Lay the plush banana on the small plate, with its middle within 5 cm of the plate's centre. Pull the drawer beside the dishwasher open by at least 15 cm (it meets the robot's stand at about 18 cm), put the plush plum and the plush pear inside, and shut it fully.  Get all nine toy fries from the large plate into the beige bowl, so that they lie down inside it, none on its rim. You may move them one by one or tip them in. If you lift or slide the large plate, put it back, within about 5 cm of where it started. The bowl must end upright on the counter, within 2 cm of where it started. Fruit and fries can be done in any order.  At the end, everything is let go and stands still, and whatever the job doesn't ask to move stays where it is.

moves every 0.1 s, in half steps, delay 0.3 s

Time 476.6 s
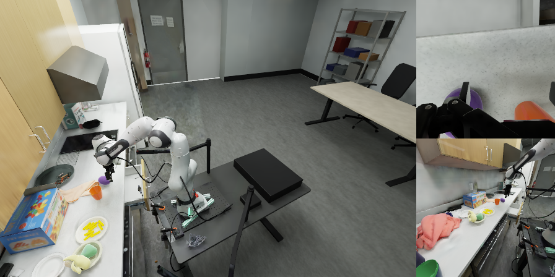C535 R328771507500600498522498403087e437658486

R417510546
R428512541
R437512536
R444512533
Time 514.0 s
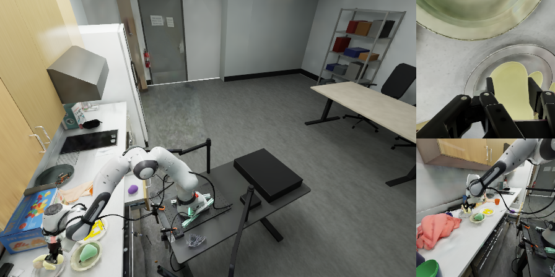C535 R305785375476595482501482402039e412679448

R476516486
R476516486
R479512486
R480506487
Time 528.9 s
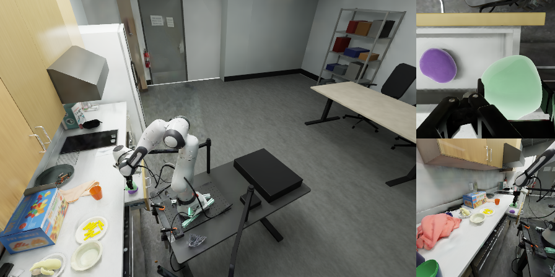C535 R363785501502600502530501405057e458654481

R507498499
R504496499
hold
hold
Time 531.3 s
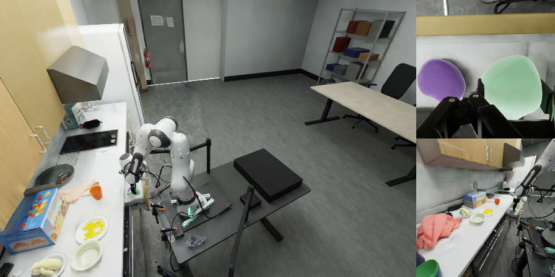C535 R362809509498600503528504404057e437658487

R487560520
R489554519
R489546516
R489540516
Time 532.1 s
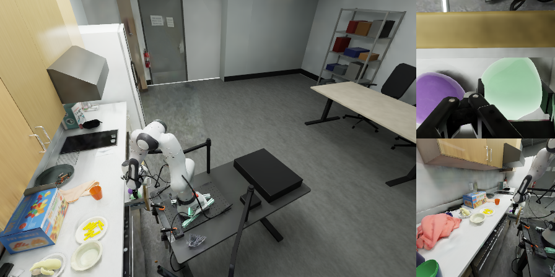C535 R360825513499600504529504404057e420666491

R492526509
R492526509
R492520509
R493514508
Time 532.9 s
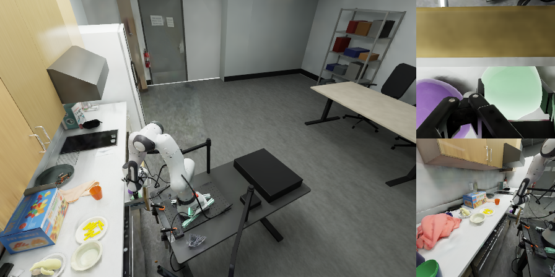C535 R360831514500600504529504404057e415669493

R496506505
R497506502
R498506501
R499504498
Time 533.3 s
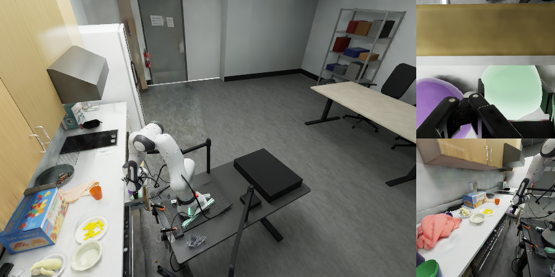C535 R360831514499600504530504405057e414670493

hold
R499502498500500500518
R500502500500500500518
R500502500500500500518
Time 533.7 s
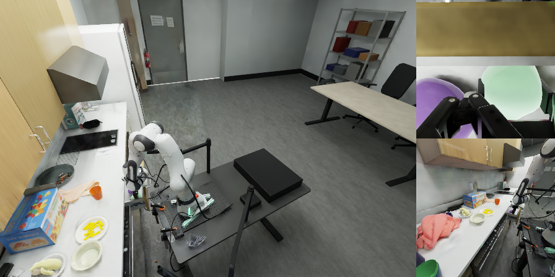C535 R359831514499600503530503405057e414670494

R500500500500500500513
hold
R500494500
R500494500
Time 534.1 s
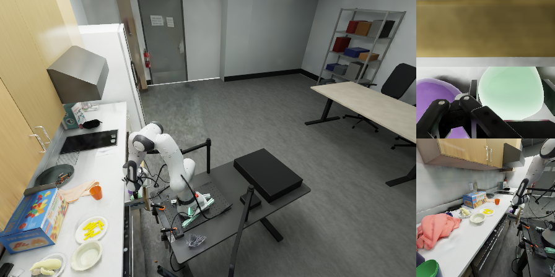C535 R359832514499600503530503405073e413670494

R502494499
R502494499
R502494499
R502494499
R502494499
R502494499
R502494499
R504496499
R504498499
R506500498
R506500498
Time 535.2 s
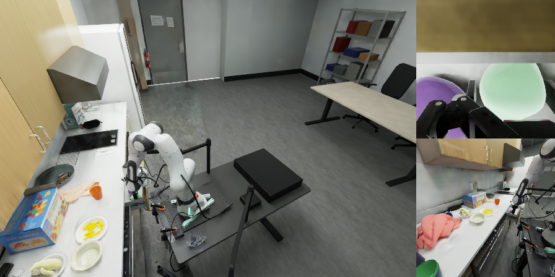C535 R359832514499600503530503405075e413670494

R506500498
R506500498
R504498499
hold
hold
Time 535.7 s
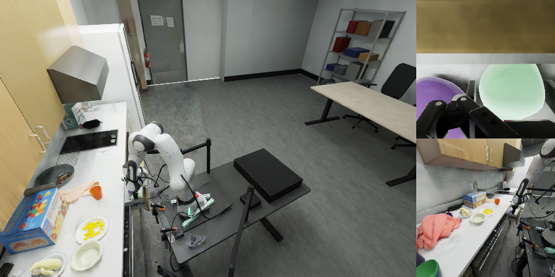C535 R359832514499600503530503405075e414670494

hold
hold
hold
hold
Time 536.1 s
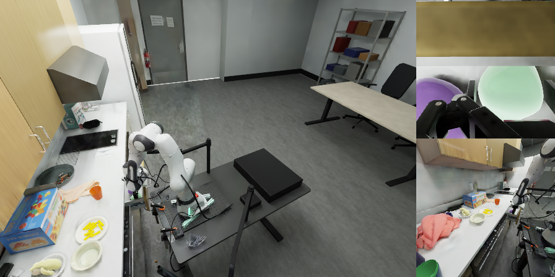C535 R359831514499600503530503405075e414670494

R508474497
R515446493502500496500
R524404489501500494500
R533370484502500493500
R544348481502500493500
R553338480502500493500
R572374485501500494460
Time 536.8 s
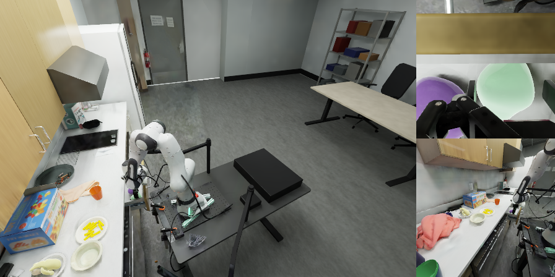C535 R361825514502600502530502405075e421666492

R588412490500500497460
R599446494500500497460
R603476499499498498460
R602492505497498500460
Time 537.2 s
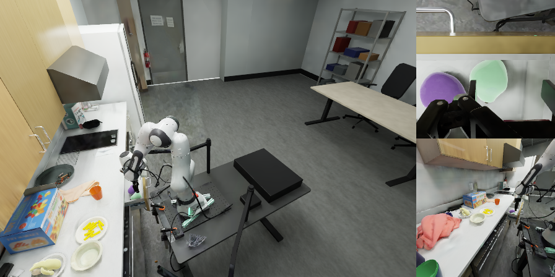C535 R368805511506600501531499405068e442656487

R601500510498498501460
R574500511500498503465
R541526514501496504474
R512554516503496508483
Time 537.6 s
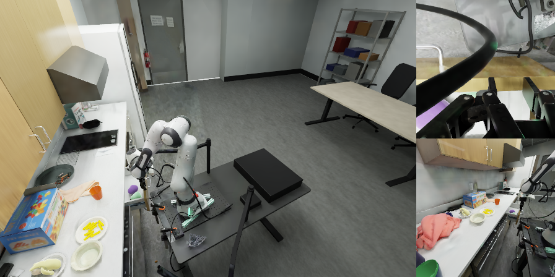C535 R383801510508600499530497405030e457654484

R496578521506496508493
R484598525506496508500
R475610527506496505500
R472592526505496504500
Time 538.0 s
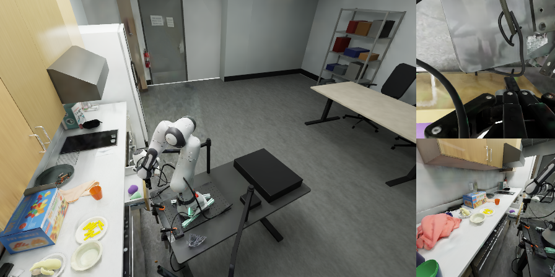C535 R391804510507600498530496405000e461654484

R466572521
R453552518504498505500
R444534513505498506500
R441524508503496508500
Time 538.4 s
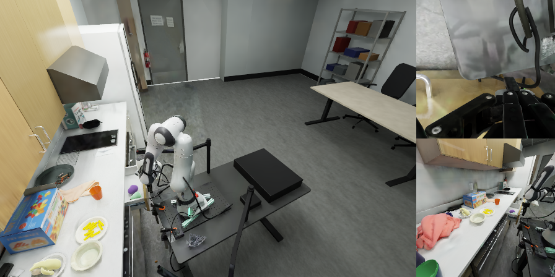C535 R391816511504600500531498405000e447655488

R440520504503496508500
R440516504503498508500
R431516505504498512500
R420516504506498518500
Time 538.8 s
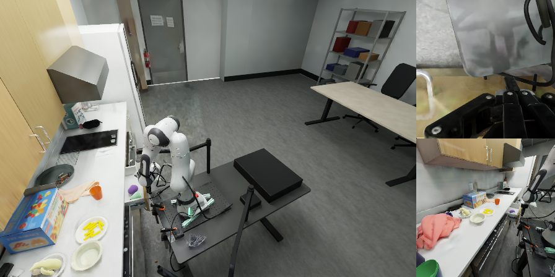C535 R387819512503600500531499405000e439657489

R394518504506498528500
R375518505508500534500
R387520511508500529500
R381522513507500532500
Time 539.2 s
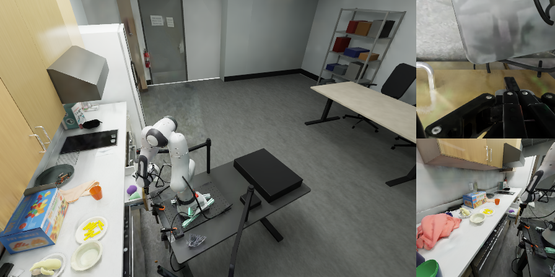C535 R381820511498600501531501405000e435658489

R379524513506500534500
R390522512504502532500
R386532510498500534500
R379542507495500536500
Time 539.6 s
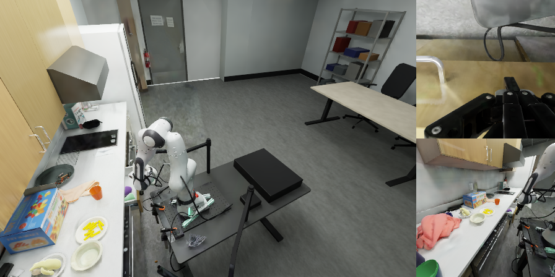C535 R370821511484599504530509405000e429661492

R394540506492500532500
R400550504486500531500
R407554501484500528500
R413552499482500526500
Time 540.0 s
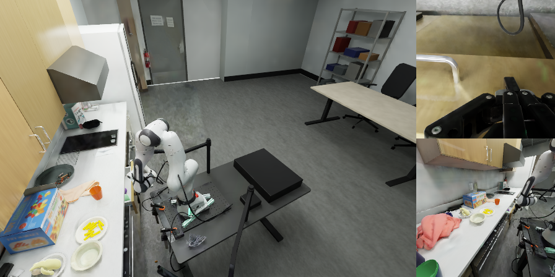C535 R359823512471596505529514405000e422667499

R418546495484502522500
R423538492487502520500
R430528488489502516500
R435518485493502513500
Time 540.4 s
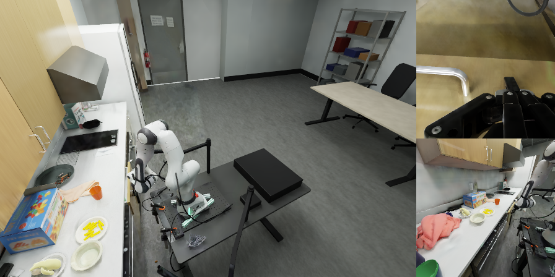C535 R351828514463593500529512405000e416674511

R439512484494502512500
R445508484496502511500
R448508485496502511500
R449508484496502508500
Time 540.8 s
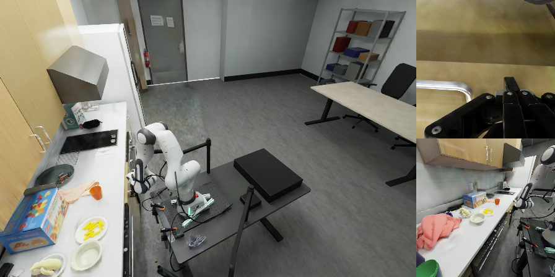C535 R347832515460591497529510405000e413680517

R449508484496502508500
R449508484496502508500
R449508484496502508500
R455508484496502508500
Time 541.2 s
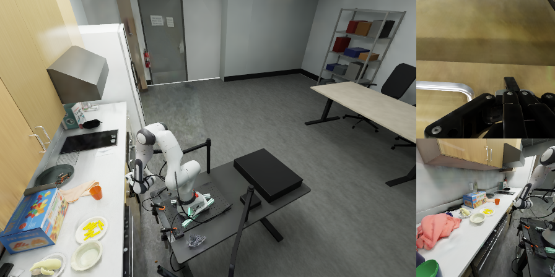C535 R344832514459591497529510405000e413681517

R459508486498502507500
R462508487496502505500
R465508487496502505500
R465508487496504505500
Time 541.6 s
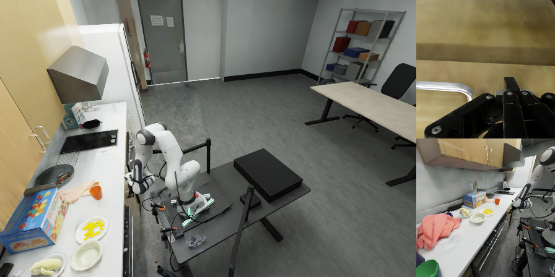C535 R343832514458591497529510405000e412681517

R469506489496502505500
R475506491
R486506495
R490502497
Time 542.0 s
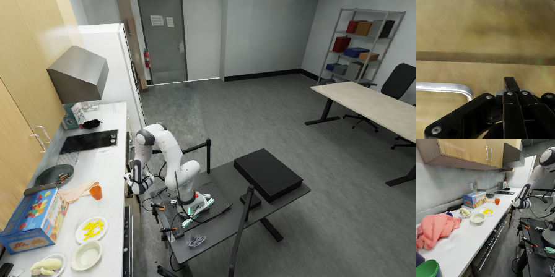C535 R340832513457590496528509405000e411682517

R490498497
R490494497
R490492497
R490492497
